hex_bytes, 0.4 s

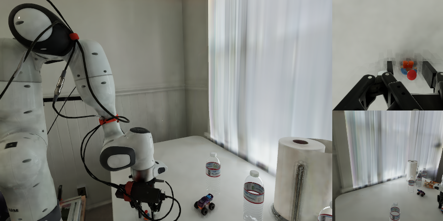R -103 508 536, 0 100 0, -97 0 23, 48. Camera 523, -1 19 98, 100 6 0

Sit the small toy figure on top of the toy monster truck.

8007F380F8097FF806E8B
